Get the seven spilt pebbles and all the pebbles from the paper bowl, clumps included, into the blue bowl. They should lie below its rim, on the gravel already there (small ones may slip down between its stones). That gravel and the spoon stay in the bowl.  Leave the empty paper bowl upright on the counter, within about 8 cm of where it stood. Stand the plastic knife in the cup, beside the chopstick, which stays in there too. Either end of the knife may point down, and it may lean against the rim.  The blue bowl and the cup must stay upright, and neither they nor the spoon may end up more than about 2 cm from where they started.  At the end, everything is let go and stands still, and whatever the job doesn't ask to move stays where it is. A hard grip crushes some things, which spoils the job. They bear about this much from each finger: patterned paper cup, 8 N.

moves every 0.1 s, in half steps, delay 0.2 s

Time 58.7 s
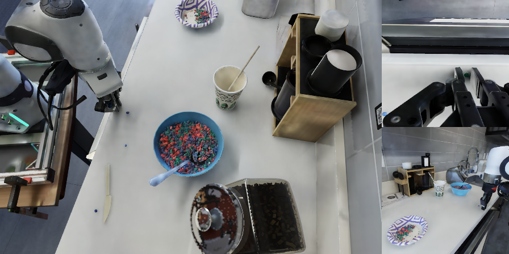C563 R441662350500600500520500598006e359515362

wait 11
R519464488
R540424473500498500496
R564390458
R579366446499496502496
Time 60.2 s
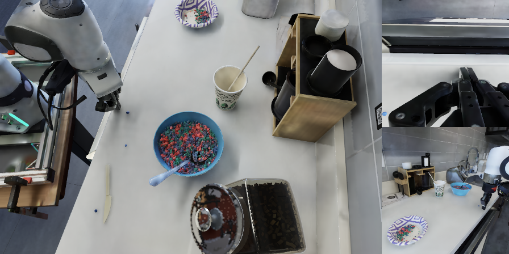C563 R443659349501600500521500598005e357515362

R581378438
R577400437501494503496
R572424434501494506496
R549452448502494508496
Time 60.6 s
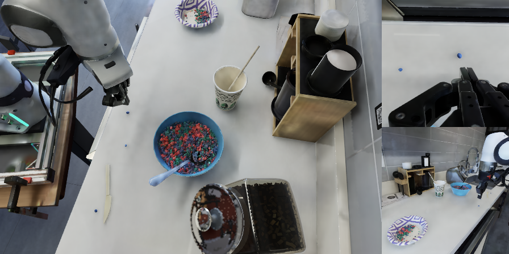C563 R454644343503600499521500598005e355515361

R555472447502494508496
R564484443502492508496
R576488435502492508496
R560490446501494510496
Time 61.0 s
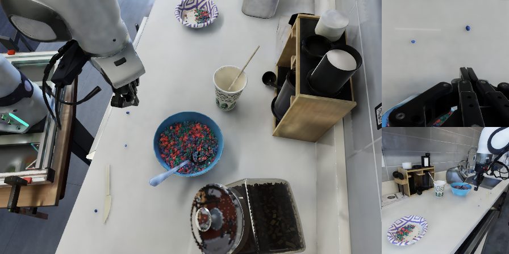C563 R462638338504600499520500598005e359515360

R566500444501494510496
R569508442501494510496
R574512438502494508496
R563512445502494508496
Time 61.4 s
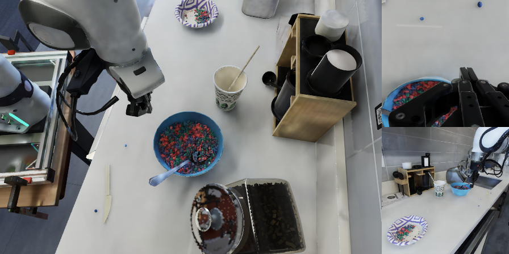C563 R471638332504600499519500598005e368515358

R555520450502494508496
R547524459503494507496
R541524464503494507496
R536522468504494505496
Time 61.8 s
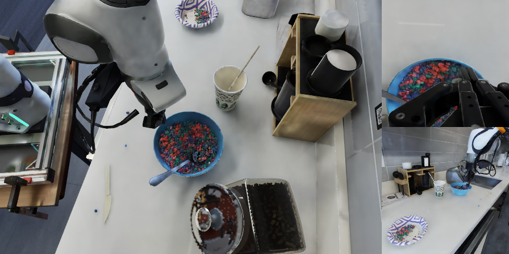C563 R479641326502600499518501598005e378516355

R532518471502496504496
R530514474503496502496
R529512476
R528510478504496500496
